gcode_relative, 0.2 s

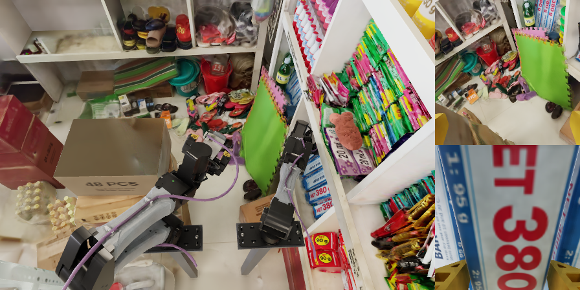R 488 -533 -243, 12 -92 -36, -99 -12 -3, 57. L 251 19 149, 85 -30 -44, -44 -85 -28, 92. Camera -195 9 870, 53 -1 -85, -4 -100 -1

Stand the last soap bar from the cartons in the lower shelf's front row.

T1 G91 G1 X0.0 Y0.0 Z0.0 A-0.1 B-0.5 C-0.5 S69.3
T2 G91 G1 X0.0 Y0.0 Z0.0 A0.0 B0.0 C0.0 S93.0
